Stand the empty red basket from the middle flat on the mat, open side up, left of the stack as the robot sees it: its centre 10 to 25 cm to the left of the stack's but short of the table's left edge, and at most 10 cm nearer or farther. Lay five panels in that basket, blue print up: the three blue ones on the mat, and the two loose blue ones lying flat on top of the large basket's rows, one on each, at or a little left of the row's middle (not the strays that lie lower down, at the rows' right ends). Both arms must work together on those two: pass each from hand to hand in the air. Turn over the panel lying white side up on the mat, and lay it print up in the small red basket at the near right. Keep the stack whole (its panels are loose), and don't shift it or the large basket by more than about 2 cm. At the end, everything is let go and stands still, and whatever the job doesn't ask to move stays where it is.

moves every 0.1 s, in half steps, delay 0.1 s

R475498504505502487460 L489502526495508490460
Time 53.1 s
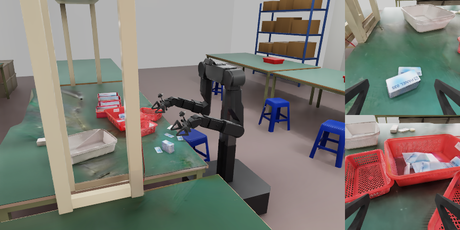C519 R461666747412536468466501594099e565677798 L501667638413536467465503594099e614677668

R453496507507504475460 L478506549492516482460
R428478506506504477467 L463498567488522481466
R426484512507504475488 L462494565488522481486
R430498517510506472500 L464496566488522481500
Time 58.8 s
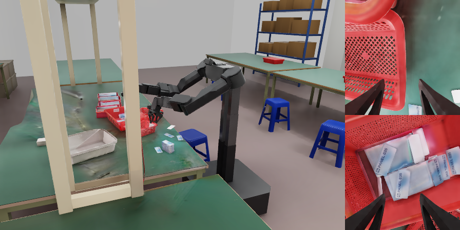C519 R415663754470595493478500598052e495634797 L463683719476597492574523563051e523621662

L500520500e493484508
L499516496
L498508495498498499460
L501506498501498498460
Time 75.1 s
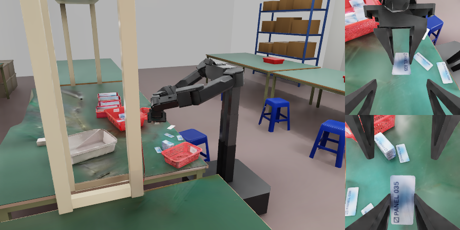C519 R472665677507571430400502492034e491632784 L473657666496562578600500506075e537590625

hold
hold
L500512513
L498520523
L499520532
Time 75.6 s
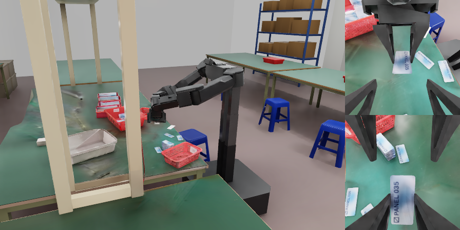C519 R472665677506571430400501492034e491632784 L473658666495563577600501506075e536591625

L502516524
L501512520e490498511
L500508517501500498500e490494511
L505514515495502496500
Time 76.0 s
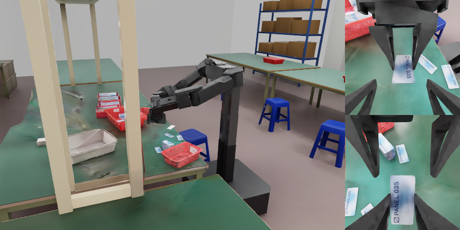C519 R472665677506571430400501492034e491632784 L473662670495563578600500507075e535592627

L498498518
L498502516
L500504519
L500504519
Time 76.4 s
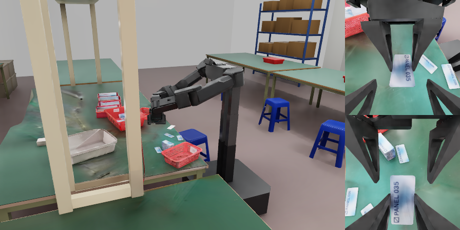C519 R472665677506571430400501492034e491632784 L472663671495564577600499507075e534592628

L501502515e493496508
L503502510e495496507
L507504505
L501494504
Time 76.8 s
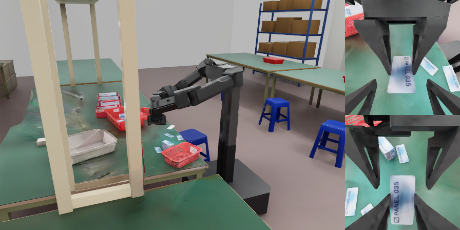C519 R472665677506571430400501492034e491632784 L473665673496564577600498507075e533593629

L499494504
L499494504
L497494501
L497496501
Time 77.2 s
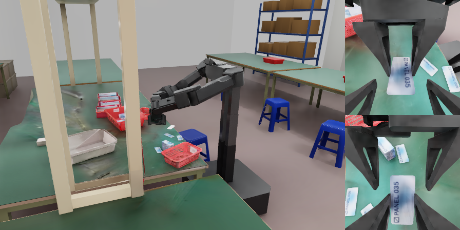C519 R472665677506571430400501492034e491632784 L473664673496563577600498506075e533593629

hold
hold
hold
L500500500500500500460
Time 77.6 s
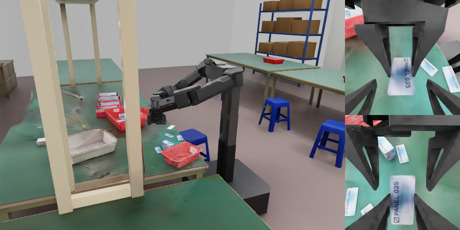C519 R472665677506571430400501492034e491632784 L473664674496563577600499506075e533592629

L500500500500500500460
L501500498498500499465
L501500498500500500485
L498498499500500500493
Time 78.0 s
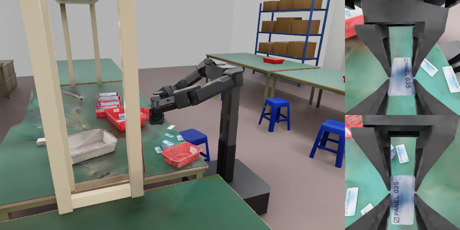C519 R472665677506571430400501492034e491632784 L473664674496563577600499506034e533592629

L500500500500500500493
L500500500500500500493
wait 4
R500500500498500499524 L500498500
R500500500498500499524
R498484518500500500518 L500490489
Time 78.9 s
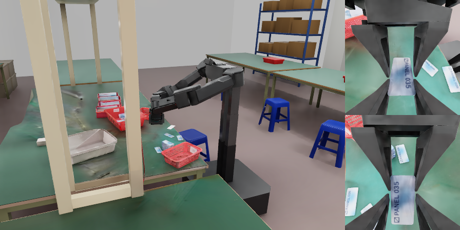C519 R472665677506571430400501492047e491631785 L473664674496564577600499506034e533592629

R496468535 L501484479
R481462546498510499496 L507480456497490501490
R459470555500522500500 L515480435498478499490
R454484551499526496500 L533488419501466498490
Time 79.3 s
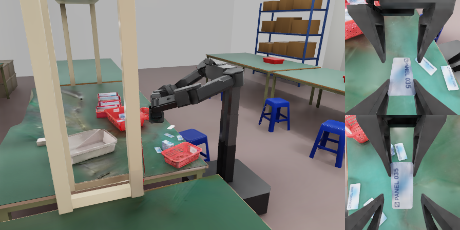C519 R470661682503572431400501496054e491631789 L473661671494564577600498509034e536590626

R456494546499528496500 L538496422500460500490
R454506545500530494500 L552504438501464498490
R457512548502530494500 L556508450503466497490
R453514549503532492500 L558516451502466494490
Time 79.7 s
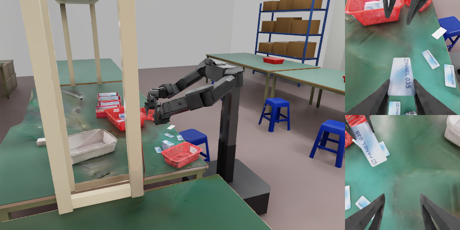C519 R461658689492572431401502514053e492630795 L476657658473563573594500534034e550589613

R453510549502530494500 L559514449502464494490
R451510548501530496500 L561520448502464494490
R450512550503532497500e517518519 L562520452503464492490
R452512551502532494500e516518514 L561520454503464492490
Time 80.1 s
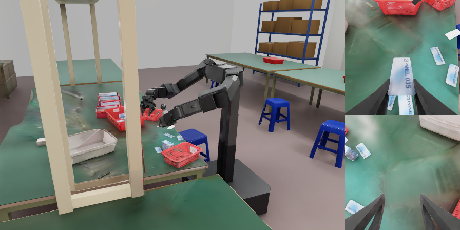C519 R450659697479574435407505535053e493631799 L482657646454563563581501558034e566588603

R454512545500532494500 L559516455504464495490
R451514548502532494500 L560518451504462495490
R447514553504532495500 L560518451502462494490
R443520558505534493500 L559514455504462495490
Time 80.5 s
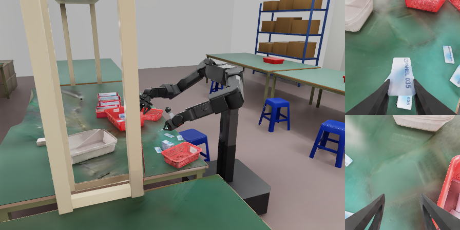C519 R440659706466575443418507557053e495633801 L490659633438564545559500581034e583587597

R442522560505534493500 L556512456504464495490e577510487
R441520557505534493500 L555514454504462495490e574510490
R442516556505534493500 L550508450505460498490
R442514554505534493500 L549504452503462499490
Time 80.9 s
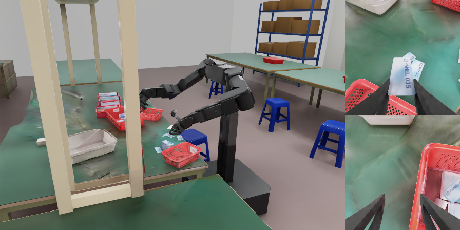C519 R430661715458578453433508574053e495633801 L498661622429565527534499594034e596588595

R442510549502534494500 L549504454503462499490
R438504548501534496500 L549510458503462497490
R441506545501534496500 L546512459503462497490
R446508538502532494500 L541520464503462497490
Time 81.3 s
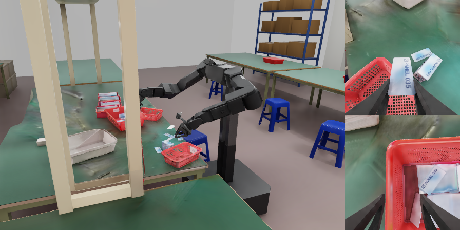C519 R419663727451580466453507588053e494632800 L505661612424565506506498600034e604588594

R446510538502532494500 L539526467503462497490
R445514542502536494500e491498465 L534534476503462497490
R449522541502538494500e491498459 L530540481501462496490
R462540529501538492500 L522550493501464496490
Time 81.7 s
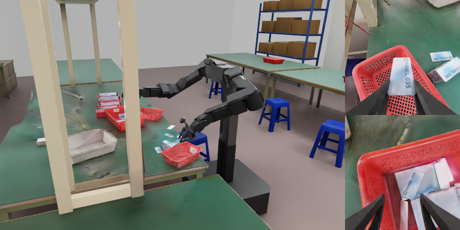C519 R408664735446582480474506596053e492630795 L511666603426565483476498597034e605590594

R467546526503538492500 L509558510505466498490e467554503
R480556514503532492500 L503560520505470498490e464562506
R491556507503526492500 L505556515504472499490
R499552504503522492500 L503546510503478499490
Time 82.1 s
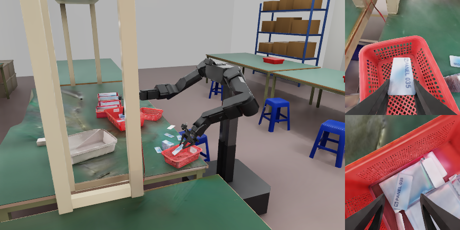C519 R403671740445583493496506600053e491630787 L513674601432566466454498589034e600597595

R499530504501514496500 L503528503503488499490
R499522502501510498500 L504526495501488498490
R497520503501512498500 L508526490501484498490
R501526498499512496500 L507532498501486496490
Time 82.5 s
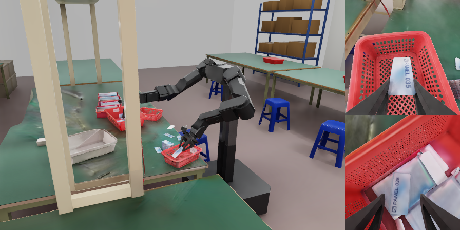C519 R402678741446584500508504600053e491631782 L512680602436565459444497583034e595603596

R502522494499508497500 L506528502501490496490
R503518499499508497500 L506524496503490499490
R501520503501510496500 L508524494503488499490
R503522499499508496500 L510526495501488496490
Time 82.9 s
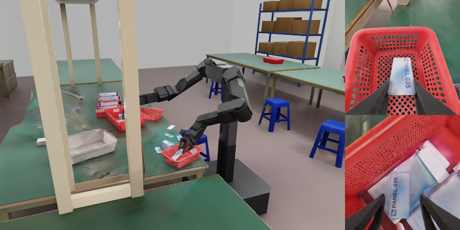C519 R402681741447585504514504599053e491631778 L512684603439565455438497579034e593607597

R503518492499506497500 L507522498501490496490
R501510496 L506514500501494498490
R503508499 L508510496
R501504496 L510510495
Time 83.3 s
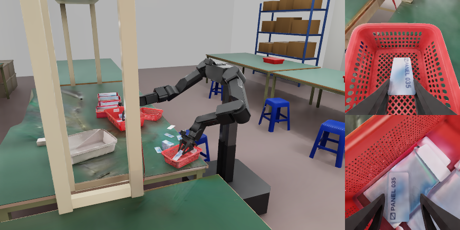C519 R402683741448585506516503599053e491631776 L512686603441565452435497576034e591610598

R501502496 L510510495
R501502496 L510510495
R501502496 L508506496
R501502496 L503502497
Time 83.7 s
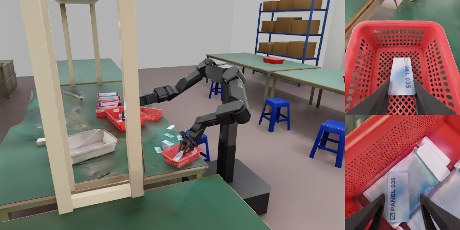C519 R402683741448585506517503599053e491631776 L512686603442566452435498576034e592610598

L503500497
L503502497
L503502499
hold
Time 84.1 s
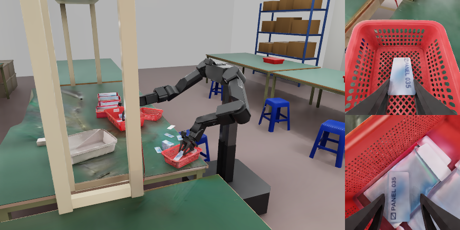C519 R402683740448585506517503598053e491630776 L513687602442566452434497575034e592610598

hold
hold
R501506496 L500498500500500500516
R500508494 L500496500500500500516
R501512492502498501500 L498470499500500500513
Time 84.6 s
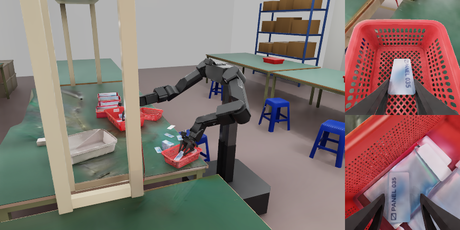C519 R402684740448585506517504598053e491630775 L513687602443566452434498575042e592610598

R501512492 L494442498
R501518496 L488422498
R502524501 L486424497500502506500
R501524503 L491442501
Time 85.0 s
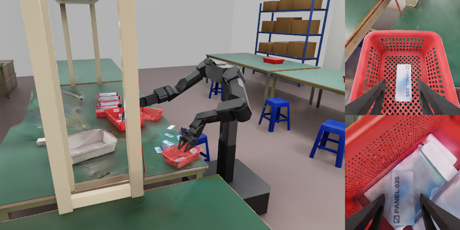C519 R402686739447585506516503599053e491630773 L513680601444567451433499574048e593607597

R503516503 L494464504
R506516506 L493466502
R504514506 L497468501
R504514506 L494464498
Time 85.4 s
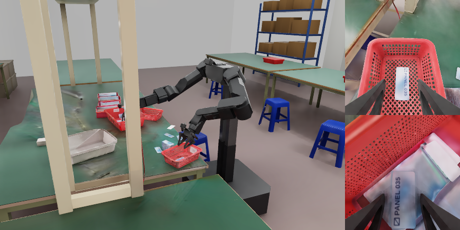C519 R401687738446584506516504599053e491630772 L512673601444567452433498575048e594603596

R508516507 L496468499
R508516507 L497474501
R504512506 L497474501
R504512506 L498474499
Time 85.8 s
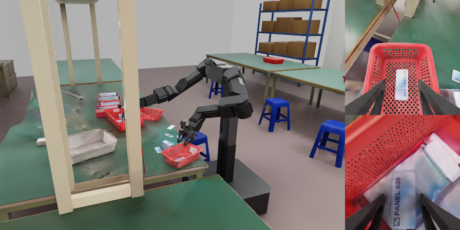C519 R401687738446584506516504599053e491630772 L512670601444567452433497575048e594601596

R504512506 L496474499
R504510506 L498482499
R504510506 L497486501
R504510506 L500490500
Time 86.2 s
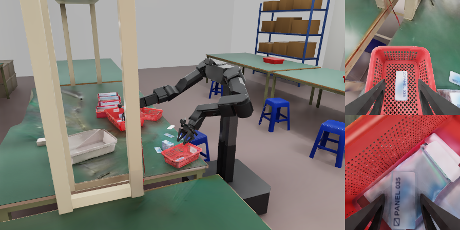C519 R401687738446584506516504599053e491630772 L511667601443567452433497574048e595599595

R504510506 L500490500
R504510506 L500490500
R505510504 L499490502
R505510504 L499494502
R505510504
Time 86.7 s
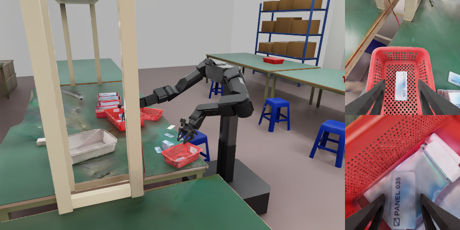C519 R401687738446584506516504599053e491630772 L511666601443567452433497575048e595599595

R505510504
R505510504
R505510504
R505510504
R505510504501500498474
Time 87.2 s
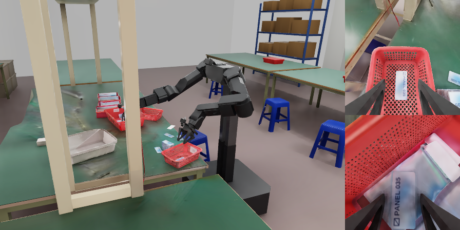C519 R401687738446584506516504599053e491630772 L512666601443567452434497575048e595599595

R505510504501500498474
R504510506501502498485
R504510508503502499493
R504510508501502498493
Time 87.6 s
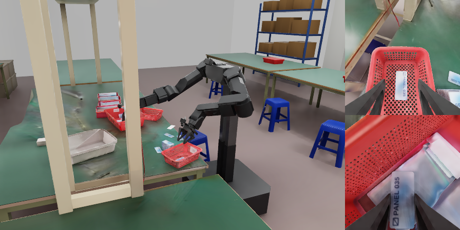C519 R401687738446584505516504599034e491630772 L512666601443567452434497575048e595599595

R504510508501500498493
R504510508
R504510508
R504510506
R505510504
R505510504
R504510506
R504510506
R504510506
R498482512 L488498515500518500527
R491456518 L478496531500534500527
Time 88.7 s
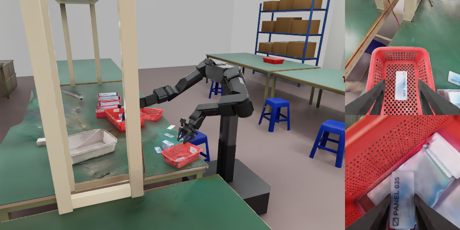C519 R401687738446584505516504599034e490630772 L511666602441566454436497577054e595598595

R483430511501490503490 L482496534499536497517
R473406510500482511490 L482496534498536499500
R478392496498470516490 L478498537500538500500
R490394480496460516490 L480496533500538500500
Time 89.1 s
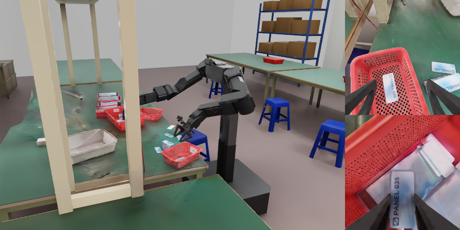C519 R402680741451587502511504599034e490629778 L506664610430566471460497592075e596594595

R515420463496456516490 L478498526500536500500
R532438452496456516490 L477498517498532499500
R547456440497456514490 L475498517496532499500
R552462438495458513490 L474496520498534499500e498502499
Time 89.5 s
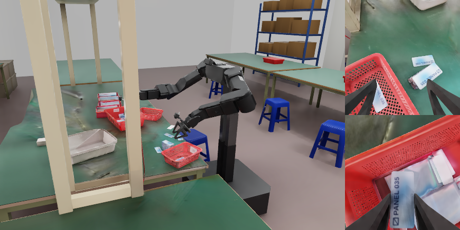C519 R406671736448585487484505599034e491631789 L501663619425565493488497599075e596592595

R553464436493460513490 L471496521500534500500e496506501
R553468440496462511490 L467494520501532503500
R554470443496462511490 L467498520499534502500
R556470444496462511490e515518516 L462496529499536502500
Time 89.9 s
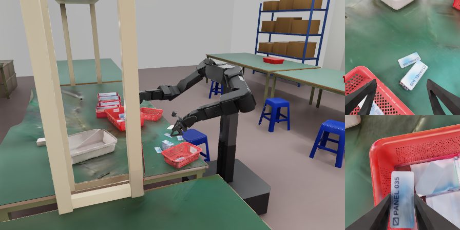C519 R416670725451582472460507591034e494635794 L498662626426566515516497599075e595591595

R556470446496462511490e514516514 L458490528499536504500
R554472445494464511490 L460494528497536501500
R554466443494462511490 L463498525497534501500
R556468446494462511490 L461496526499534502500
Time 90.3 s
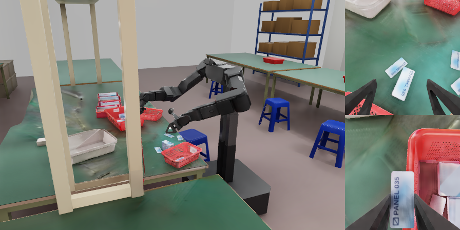C519 R428669716457581459439507579034e497638796 L493660634432565535544497590075e589591596

R557474448496464511490 L462498529499536502500
R559478449497464509490 L458498528497536501500
R560476445497462509490 L458496528497534501500
R558474446494462511490 L458494528499534502500e435514521
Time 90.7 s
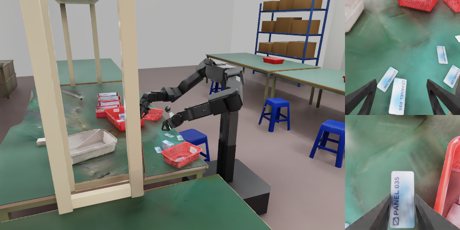C519 R438669706466579449422507562034e498639796 L489659641445565553568498574075e579591598

R560474445494462511490 L460496528499536502500e434514525
R560474445494462511490 L451490529502534505500
R563474442495462509490 L454494532501534503500
R561472443495462509490 L451486531501532503500
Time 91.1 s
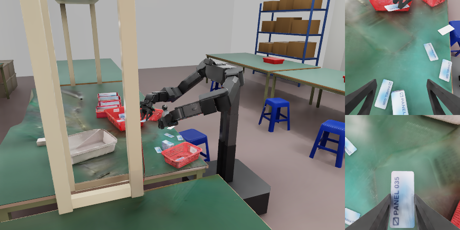C519 R447669699475577441411505545034e497639796 L486659648460565565584498554075e568592602

R563472438494462511490 L449482530501532504500
R560466432492462510490e491496465 L450484533501534504500
R537464450495474509490e493496472 L460486522503518503500
R530466458495480509490 L460484524503512503500
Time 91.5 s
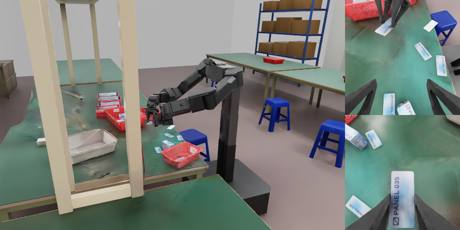C519 R460670691489576436402504522034e497639793 L481659654481566573596498527075e553592610

R525472465495478509490 L471484521503518503500
R528472463495478509490 L465488528501520503500
R520474469497486508490 L468480535507512505500
R518474473497486508490 L475490529505504504500
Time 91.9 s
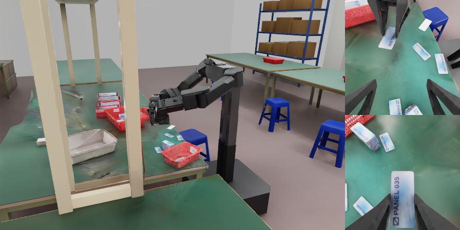C519 R465669685496575434401503510034e496639789 L478658657491566574599499514075e544592617

R516474474495484507490 L484498520504504501500
R516474472495486507490 L486504521e474488525
R516474474495488507490 L487500531504506501500e473484527
R515474476495488507490 L493504521500508500500
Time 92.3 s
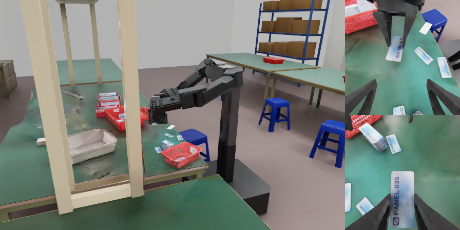C519 R469669682500575433400502502034e496638787 L475658661493564576599500510075e540592621

R513474477497488508490 L493506519
R513474477497488508490 L490508522500504500500
R513474477495490507490 L492508523503504499500e479494524
R509476482496492505490 L493508519e480494520
